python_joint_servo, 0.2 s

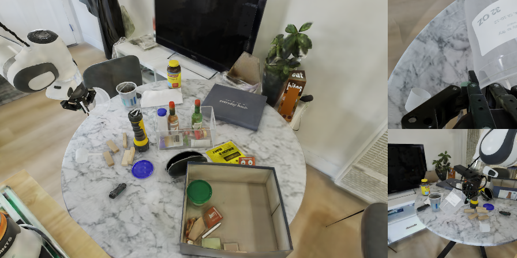R joints 70 9 -34 -146 41 167 101, 427 270 174, 16 22 -96, 96 -25 11, 9. Camera 130 -470 743, 58 40 -71, 58 -81 2
arm.servo_j([1.215, 0.153, -0.590, -2.552, 0.711, 2.914, 1.761])
arm.gripper.move(0.009)

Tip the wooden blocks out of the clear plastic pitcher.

arm.servo_j([1.490, 0.270, -0.856, -2.437, 0.168, 2.725, 2.313])
arm.gripper.move(0.000)
